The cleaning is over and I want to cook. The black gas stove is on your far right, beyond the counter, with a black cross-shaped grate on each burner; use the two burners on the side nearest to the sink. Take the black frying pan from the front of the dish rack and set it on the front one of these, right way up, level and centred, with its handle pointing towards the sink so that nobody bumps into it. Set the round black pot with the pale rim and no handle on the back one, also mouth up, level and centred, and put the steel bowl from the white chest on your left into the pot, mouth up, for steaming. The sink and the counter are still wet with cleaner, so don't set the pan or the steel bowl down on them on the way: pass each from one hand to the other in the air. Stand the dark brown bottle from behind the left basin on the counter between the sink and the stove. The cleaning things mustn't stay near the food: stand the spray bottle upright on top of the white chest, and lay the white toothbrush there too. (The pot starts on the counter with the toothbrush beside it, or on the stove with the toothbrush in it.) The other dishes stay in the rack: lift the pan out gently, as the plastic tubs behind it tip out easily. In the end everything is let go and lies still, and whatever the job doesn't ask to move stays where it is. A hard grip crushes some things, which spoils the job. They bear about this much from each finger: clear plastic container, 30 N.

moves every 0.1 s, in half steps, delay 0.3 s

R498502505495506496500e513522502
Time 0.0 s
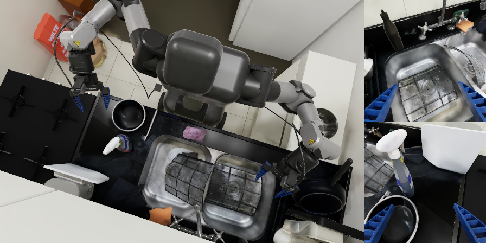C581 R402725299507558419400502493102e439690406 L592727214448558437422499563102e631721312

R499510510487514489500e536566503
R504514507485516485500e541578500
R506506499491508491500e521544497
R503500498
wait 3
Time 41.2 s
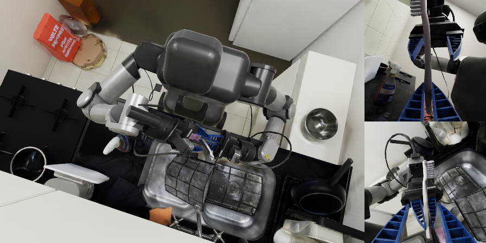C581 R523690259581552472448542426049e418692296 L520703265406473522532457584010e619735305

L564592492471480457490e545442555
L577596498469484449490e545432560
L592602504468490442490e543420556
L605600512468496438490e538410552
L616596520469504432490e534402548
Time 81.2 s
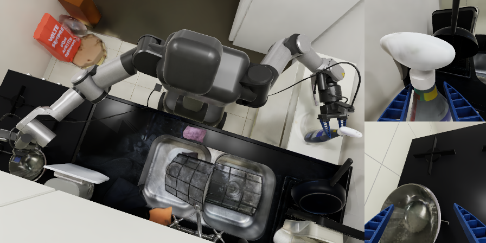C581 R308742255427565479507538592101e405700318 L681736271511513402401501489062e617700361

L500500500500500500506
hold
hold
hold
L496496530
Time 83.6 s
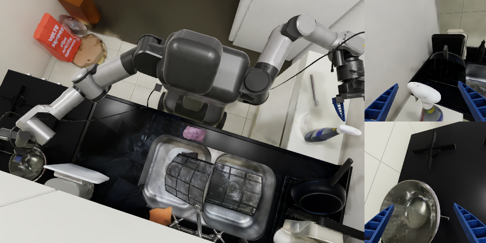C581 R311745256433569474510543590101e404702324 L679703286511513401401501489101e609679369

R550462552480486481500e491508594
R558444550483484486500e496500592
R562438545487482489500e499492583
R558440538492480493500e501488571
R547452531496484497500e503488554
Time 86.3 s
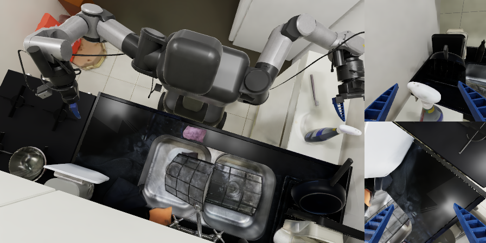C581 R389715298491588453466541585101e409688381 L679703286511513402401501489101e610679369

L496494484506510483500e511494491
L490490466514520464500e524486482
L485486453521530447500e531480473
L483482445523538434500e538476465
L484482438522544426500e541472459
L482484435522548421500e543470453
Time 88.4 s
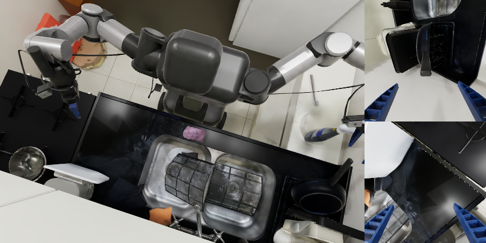C581 R389715298491588453466541585101e409688382 L671697251483565426522576561101e632664339

L484574415503502498500e522518465
L470588398e524522457
L464580408501504497500e520520461
L469554440e513512474
L484522475e505506488
L497506495
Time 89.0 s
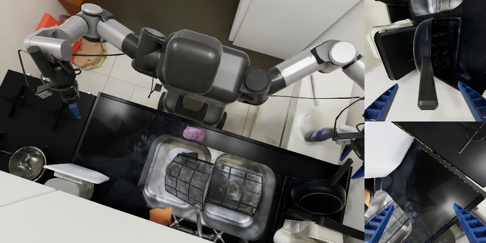C581 R389715298491588453466541585101e409688382 L667713231484566427524575562101e635667334

L497506499
L497506499
L497506499
L497506499
L497506499
L497506499
L497506499
L495502503
L491498509
L492498507500500500460
L499498503499500498460
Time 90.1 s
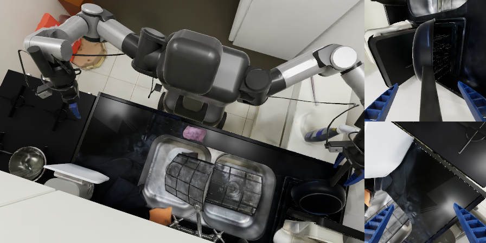C581 R389715298491588453466541585101e409688382 L666715228484566426524575562101e636668331

L500500500500500500460
L500500500500500500460
L500500500500500500460
L500500500500500500460
L500500500500500500475
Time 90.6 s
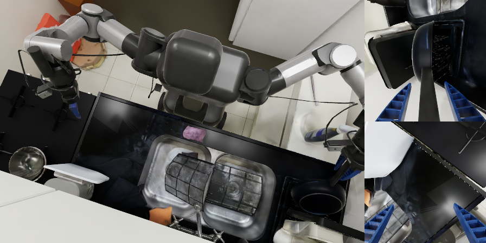C581 R389715298491588453466541585101e409688382 L665715229484566427525575562040e635668333

L500500500500500500476
L500500500500500500476
L501474506
L503448514
L509430516
L508428514
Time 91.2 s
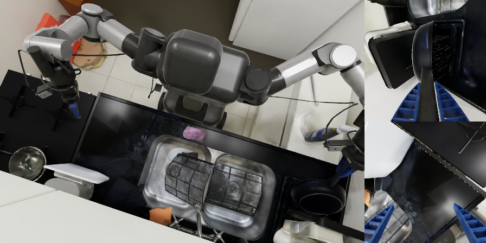C581 R389715298491588453466541585101e409688382 L665715230484566427525574562024e635667333

L508428514
L509428516
L505428518
L502428520
L498426524497496499490
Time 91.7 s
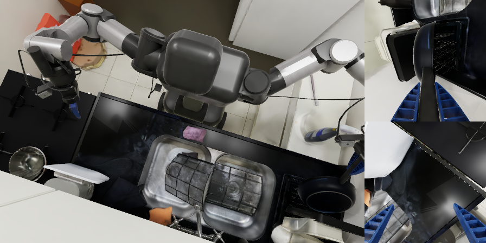C581 R389715298491588453466541585101e409688382 L666698234484567427525574563024e633661333

L495422528497494499490
L487418535499494498490
L481418536499494498490
L480418539497494499490
L479418540497494499490e456446515
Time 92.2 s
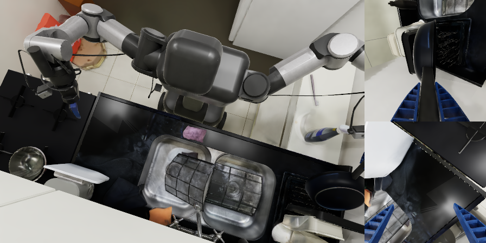C581 R389715298491588453466541585101e409688382 L665683241486568428523573564024e630655335

L489446522e467458507
L501480506
L501496497
L499494498
L499494498
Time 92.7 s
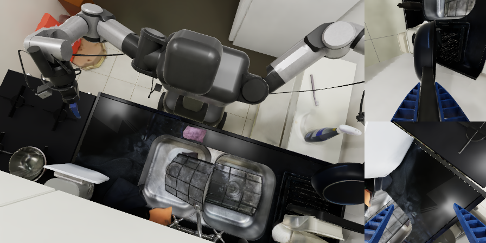C581 R389715298491588453466541585101e409688382 L660667249489568427521573565024e622646338

L501494497
L501494497
L499494498
L499496498
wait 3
L494504510497502504490e499506510
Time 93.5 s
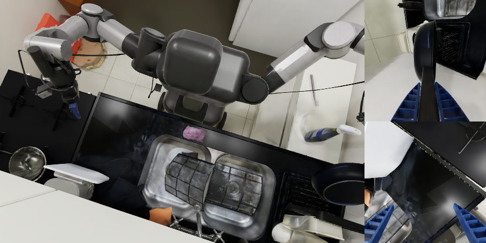C581 R389715298491588453466541585101e409688382 L660667249489568427521573565024e622648341

L477520536491508509490e496526541
L455544567482516521490e490556577
L427564582470522533490e484588598
L404574579460524543490e475616603
L388568565450526551490e468634591
L385550548449526552490e466636567
L399530533454522544490e467616544
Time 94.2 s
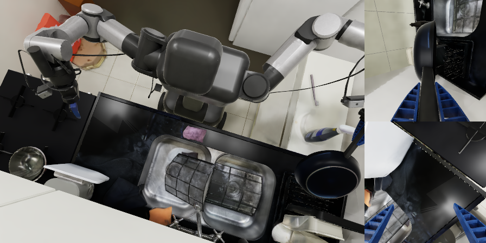C581 R389715298491588453466541585101e409688382 L646677264466546418512589544024e618662355

L435512518470514528490e478574522
L472504507486508512490e492532507
L489502501497504504490
L494502501
L494500501
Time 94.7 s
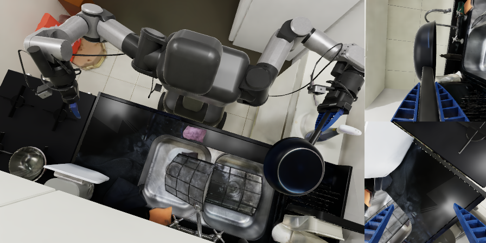C581 R389715298491588453466541585101e409688382 L627684272446505416489599513024e612685368

L494500501
L494500501
L496502500
hold
hold
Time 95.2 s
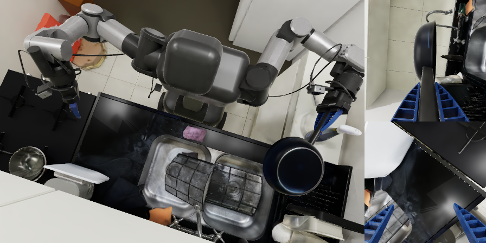C581 R389715298491588453466541585101e409688382 L627684272446505416488598513024e612686368

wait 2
L493500499496502505490e500512500
L477502497486508519490e501536497
L457502492474516540490e502568492
L441496489463524557490e499598482
L432484490453532572490e495620471
L433474494447538582490e486634455
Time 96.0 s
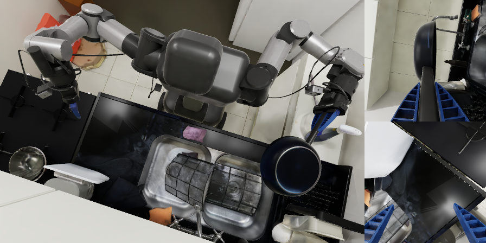C581 R389715298491588453466541585101e409688382 L622684271441488420474596505024e612694366

L439466502446542588490e477636442
L454460508445546590490e467628429
L469460510448548587490e462616420
L481468511453546579490e460598420
L491478508461540565490e459576427
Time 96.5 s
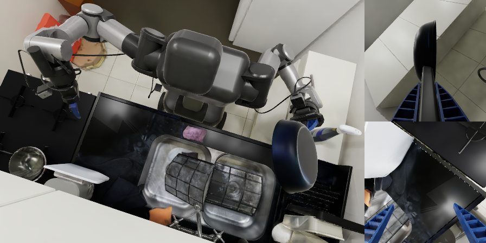C581 R389715298491588453466541585101e409688382 L608677270458418462414549489024e608723355

L493486504470532549490e467554441
L494492501482520529490e479530463
L494498501493508508490e490512487
L494500501
L494498501
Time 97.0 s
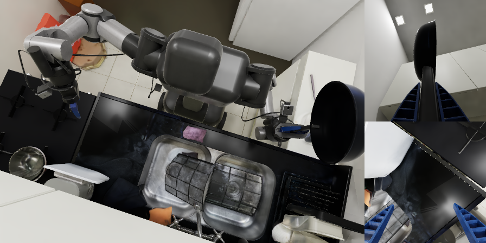C581 R389715298491588453466541585101e409688382 L606671272502400497401497512024e600741340

L492498502
L492498502
L496500500
hold
hold
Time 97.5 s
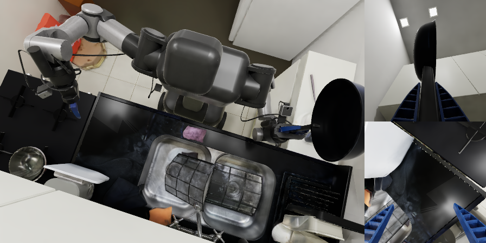C581 R389715298491588453466541585101e409688382 L606671272503400498401497513024e599743338

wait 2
L496506484504508503490e499504494
L479522443512528509490e494512478
L449542393522554515490e491522455
L411556362528574517490e487528436
L371560355529586516490e484528426
L338556366530590513490e483524425
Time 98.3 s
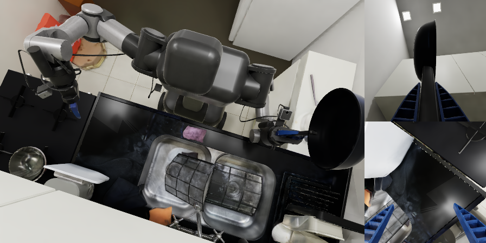C581 R389715298491588453466541585101e409688382 L603674264506401491404492526024e598744335

L328546397527584508490e482518430
L347534432520568503490e485512444
L400520469510542501490e488508463
L458506491503516501490e495502482
L491498500
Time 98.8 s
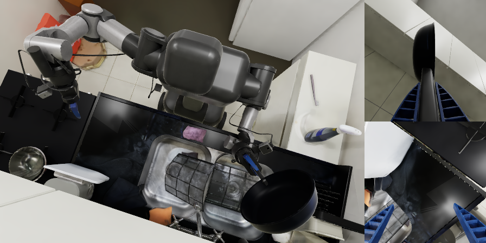C581 R389715298491588453466541585101e409688382 L564690230496408460451467581024e595750319

L499496503
L499496503
L499496503
L499496503
hold
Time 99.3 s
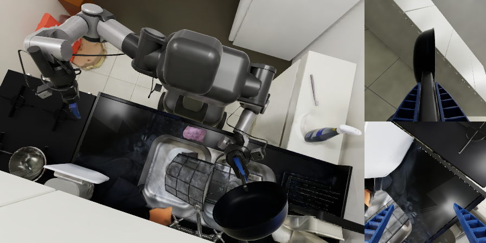C581 R389715298491588453466541585101e409688382 L558690229494409459457465584024e593751315

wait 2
L495500498501504502490e498500497
L481500490503510501490e496502493
L456500479509520500490e494502485
L432500469513528499490e490504478
L411500467516536500490e486504471
L392498467520544498490e483504466
L372500471523552496490e479504463
L355500483525554495490e477504458
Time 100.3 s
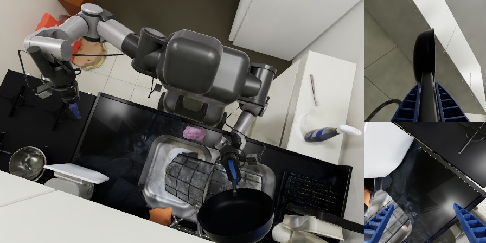C581 R389715298491588453466541585101e409688382 L548691224487412454472459587024e592751311

L340502493527558494490e474502453
L329504511529562491490e473500451
L325508527529560486490e470498450
L324514546530560483490e469494449
L329522563532560480490e469492449
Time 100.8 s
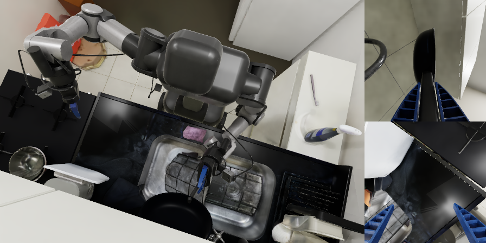C581 R389715298491588453466541585101e409688382 L511692218458426448511438578024e587752301

L340530578532556475490e468490451
L356538590528552473490e467488454
L371546597527548471490e467486454
L388554599525540467490e469486460
L408558597524534466490e468484463
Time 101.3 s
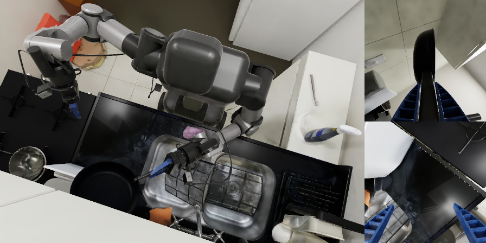C581 R389715298491588453466541585101e409688382 L467701232420454462529414543024e579750288

L427556591520530466490e472484466
L446556583517524470490e475484468
L462552572514518472490e478484473
L473548559509514475490e483486478
L481538545507510480490e485488481
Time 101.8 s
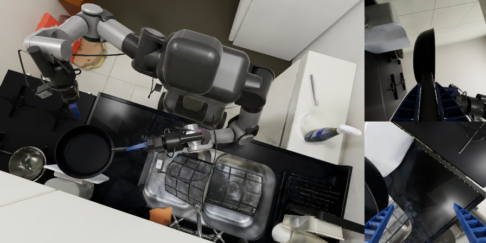C581 R389715298491588453466541585101e409688382 L442718256402490484508401514024e572746278

L490526531506506485490e489492488
L494512517503504494490e492496493
L498498508e496498497
L498494501
L500494500
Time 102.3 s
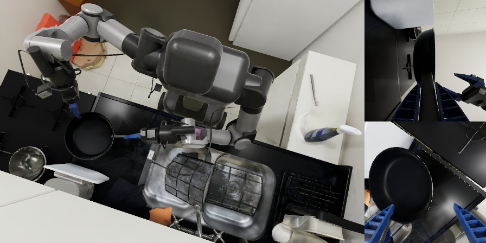C581 R389715298491588453466541585101e409688382 L437730268401511494489401506024e569743273

L498494501
L498494501
L498494501
L500494500
L499496498
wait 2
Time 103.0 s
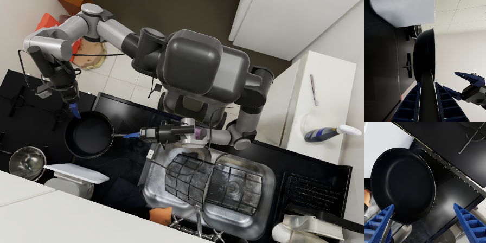C581 R389715298491588453466541585101e409688382 L436730269401511494489401506024e568743273

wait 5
R497512495501502497500e500502500
R493548483500506496500e504514503
R490586474499510494500e509528509
R500610472501510493500e513534511
R511604478501506493500e512532509
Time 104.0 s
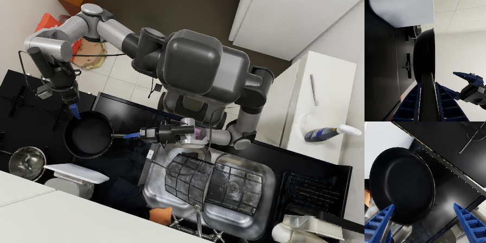C581 R388717297490588453468542585101e409689382 L436729269401510494489401506024e568743273

R515572487499502494500e511524508
R509532495e505510504
R503508501
hold
hold
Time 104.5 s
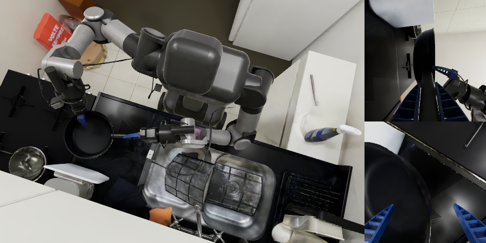C581 R388737291491587452475545586101e412695384 L436729269401510494489401506024e568743273

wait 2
R500502500500500500460
R500500500500500500460
R500500500500500500460
R502500499500500500460
R502500499502500499460
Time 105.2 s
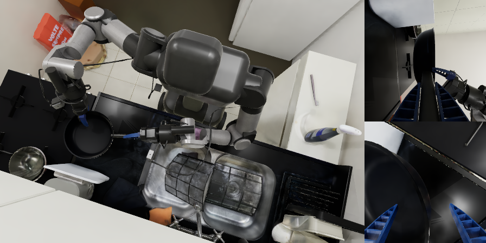C581 R389738292492587452476545586068e412695384 L436729269401510494489401506024e568743273

R500500500502500499461
R500500500500500500477
R500500500500500500495
hold
hold
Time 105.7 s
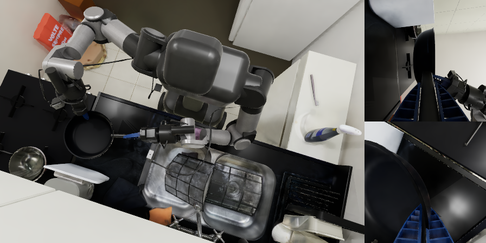C581 R389738292492588453476544586005e412695384 L436729269401510494490401506024e568743273

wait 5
L501502502499500498540
L501502502499500498540
L500504500499500498540
L501508497501500497540
L501506497501500497534
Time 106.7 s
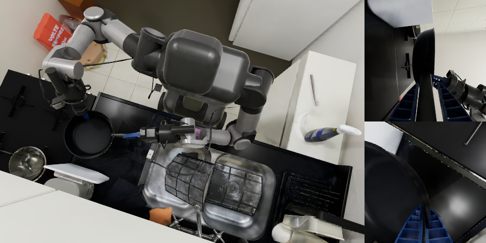C581 R389738292492588453476544586003e412695384 L436728269401510495490401506041e568743273

L501506497499498498520
L500502500500500500507
L501502502
L500500500
hold
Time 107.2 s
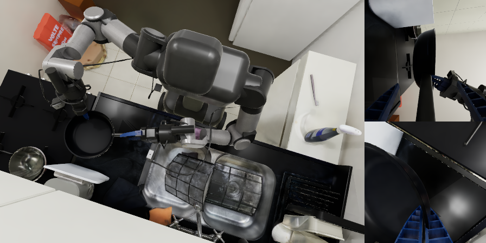C581 R389738292492588453476544586003e412695384 L436729269401510494489401505099e568743273

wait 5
R495500498e500500500
R481504499499502498497e498502497
R461508499499506498497e496504493
R442512503498508497497e494504490
R428516506496510497497e493504488
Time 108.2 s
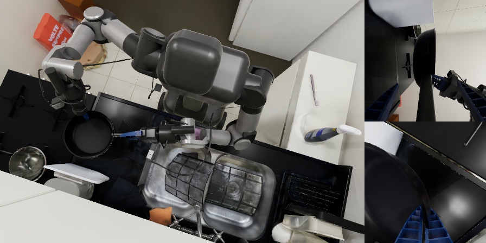C581 R387738292492588453476544586003e411695383 L436729269401510495489401505099e568743273

R416524513497514495497e492506486
R406532521500516496497e489506481
R400538531500516496497e488506479
R402544541501516497497e489504481
R405548551503518496497e488504479
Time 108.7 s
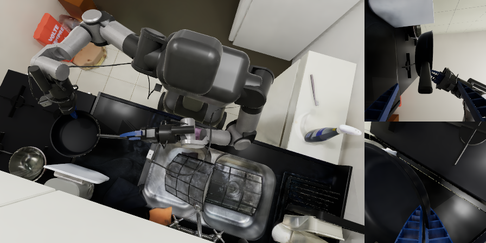C581 R367744295489587452486546588003e410696380 L436729269401510495489401505099e568743273

R411552559505518497497e488502479
R419552564505518497497e488502479
R431550569506516499497e491502480
R441546567508514498497e492502482
R453542563508512498497e492500482
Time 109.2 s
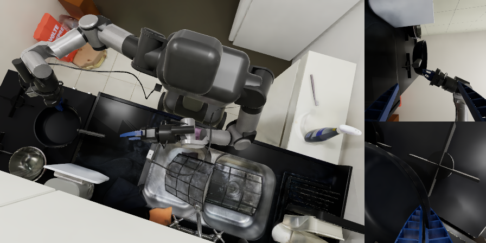C581 R343756308484589457499544590003e407697376 L436729269401510495489401505099e568743273

R465532552506510499497e493500488
R477524540504508500497e496500493
R488514523e497500495
R496506509e498500497
hold
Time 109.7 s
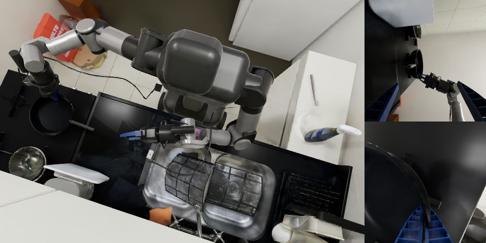C581 R332766324480591464509538592003e405697372 L436729269401510495489401505099e568743273

R502498495
R503498496
R503500496
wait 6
R500512500
R500524500
R499518503500502500527
R500508504502502499527
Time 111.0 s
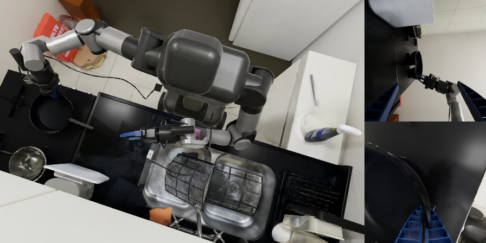C581 R331767324480591464509538592003e405698372 L436729269401510495489401505099e568743273

R500504504502500499518
R501506506
R502506508
R502506508
R502506508
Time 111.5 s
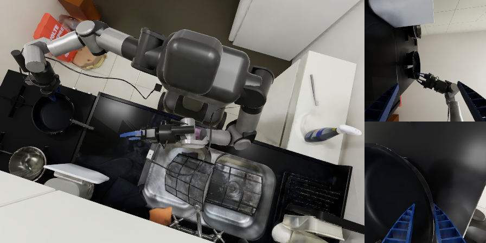C581 R331768324480591464509539592029e405698371 L436729269401510495489401505099e568743273

R508474518
R514442529
R512422530
R513422532
R506454519
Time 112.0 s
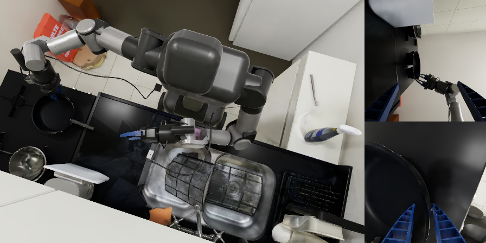C581 R333763327481591464510538592029e406697373 L436729269401510495489401505099e568743273

R499484507
hold
hold
hold
L502498495500498500500e500504504
